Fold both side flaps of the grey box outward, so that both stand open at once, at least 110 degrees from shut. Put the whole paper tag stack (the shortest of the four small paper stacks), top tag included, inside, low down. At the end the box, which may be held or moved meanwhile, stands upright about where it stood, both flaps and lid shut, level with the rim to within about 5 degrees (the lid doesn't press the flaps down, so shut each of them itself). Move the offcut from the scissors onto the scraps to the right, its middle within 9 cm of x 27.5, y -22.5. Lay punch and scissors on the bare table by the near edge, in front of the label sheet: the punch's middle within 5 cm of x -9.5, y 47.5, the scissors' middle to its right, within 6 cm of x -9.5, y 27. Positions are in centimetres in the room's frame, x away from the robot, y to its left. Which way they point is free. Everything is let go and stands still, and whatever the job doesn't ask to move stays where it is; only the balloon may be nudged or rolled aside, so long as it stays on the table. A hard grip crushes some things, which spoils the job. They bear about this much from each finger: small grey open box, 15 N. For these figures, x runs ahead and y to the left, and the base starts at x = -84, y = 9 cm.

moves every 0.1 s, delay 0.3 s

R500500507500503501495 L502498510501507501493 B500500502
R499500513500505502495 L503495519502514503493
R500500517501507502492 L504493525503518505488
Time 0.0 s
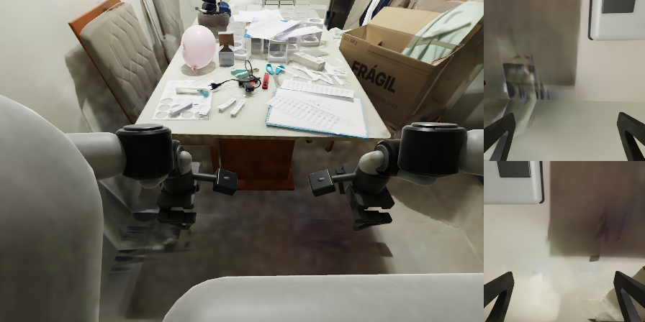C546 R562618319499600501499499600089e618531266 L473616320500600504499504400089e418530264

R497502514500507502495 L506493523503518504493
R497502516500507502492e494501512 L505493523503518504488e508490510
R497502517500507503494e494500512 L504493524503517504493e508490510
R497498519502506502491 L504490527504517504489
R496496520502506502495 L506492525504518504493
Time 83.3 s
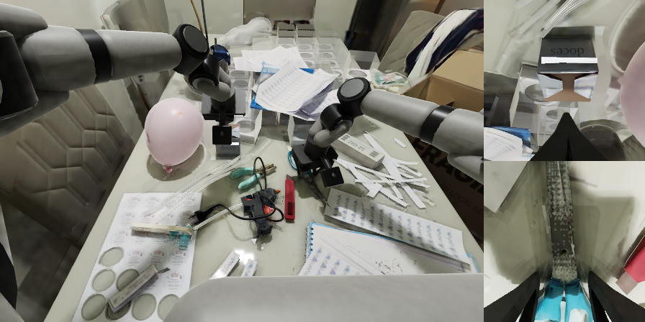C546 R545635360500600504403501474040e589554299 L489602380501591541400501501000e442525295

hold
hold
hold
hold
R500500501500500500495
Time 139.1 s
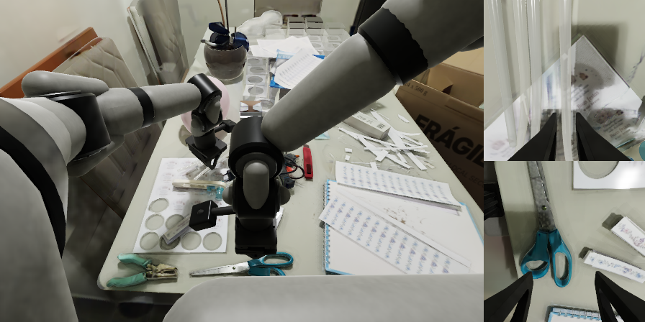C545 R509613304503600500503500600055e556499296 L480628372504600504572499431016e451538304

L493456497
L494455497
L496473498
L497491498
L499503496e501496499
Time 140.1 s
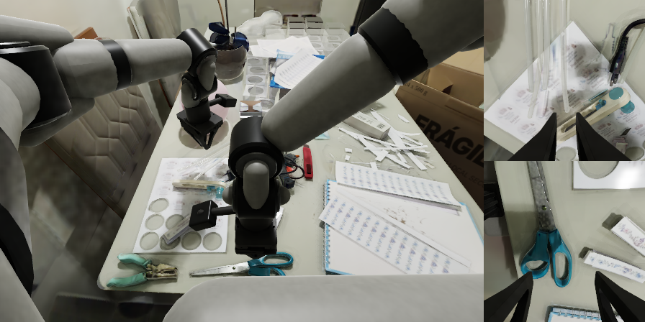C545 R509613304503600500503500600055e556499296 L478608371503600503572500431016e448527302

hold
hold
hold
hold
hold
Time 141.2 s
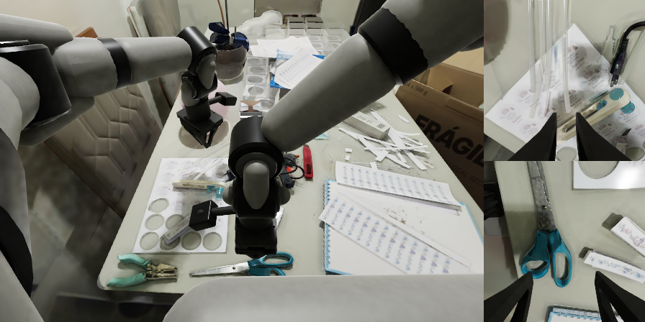C545 R509613304503600500503500600055e556499296 L478608371503600504572500431016e448527302

done
